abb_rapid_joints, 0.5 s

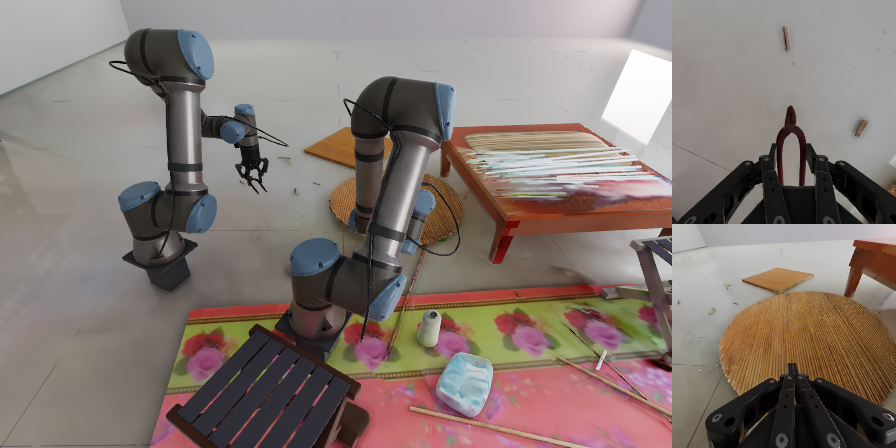R joints -90 -130 -134 39 115 -21, 555 -312 129, 66 41 -63, 52 -86 -2, 0. L joints -73 -112 -119 -41 90 -39, 518 312 113, -1 0 -100, 83 -56 -1, 47. Camera -538 -625 908, 71 37 -60, 46 -89 0
T_ROB_R: MoveAbsJ [-90.3,-130.2,-134.2,38.5,114.8,-20.9], vmax, fine, tool0;
T_ROB_R: g_MoveTo 0.0;
T_ROB_L: MoveAbsJ [-72.8,-112.3,-118.7,-41.0,89.8,-39.0], vmax, fine, tool0;
T_ROB_L: g_MoveTo 46.7;

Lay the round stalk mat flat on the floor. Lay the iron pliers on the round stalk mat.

T_ROB_R: MoveAbsJ [-86.7,-129.6,-137.9,43.5,109.1,-25.1], vmax, fine, tool0;
T_ROB_R: g_MoveTo 0.3;
T_ROB_L: g_MoveTo 6.7;
